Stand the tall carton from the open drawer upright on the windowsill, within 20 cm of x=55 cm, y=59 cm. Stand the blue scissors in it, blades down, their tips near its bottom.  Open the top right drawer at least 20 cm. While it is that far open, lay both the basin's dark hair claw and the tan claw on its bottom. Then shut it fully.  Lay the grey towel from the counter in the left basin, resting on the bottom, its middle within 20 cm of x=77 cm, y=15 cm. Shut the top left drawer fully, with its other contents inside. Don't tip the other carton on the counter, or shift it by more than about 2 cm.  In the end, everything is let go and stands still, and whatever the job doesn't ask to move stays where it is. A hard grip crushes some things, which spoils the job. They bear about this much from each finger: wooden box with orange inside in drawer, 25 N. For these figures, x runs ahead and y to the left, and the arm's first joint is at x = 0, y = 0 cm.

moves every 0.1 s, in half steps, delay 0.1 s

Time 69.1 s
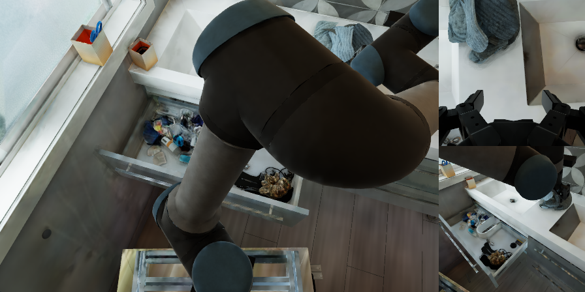C564 R612659396514593534593500463082

R464470674
R474482663
R484496633
R492504607
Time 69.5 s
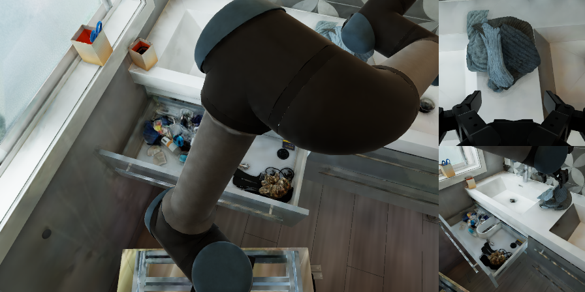C564 R608655417514593535592500461084

R497506570
R500506542
R500504522
R501502512
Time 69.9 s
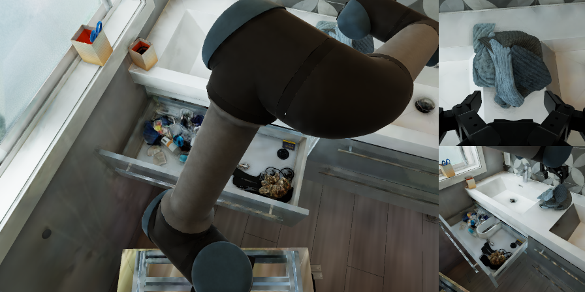C564 R608656426514593535592500461084

R500502504
hold
hold
hold
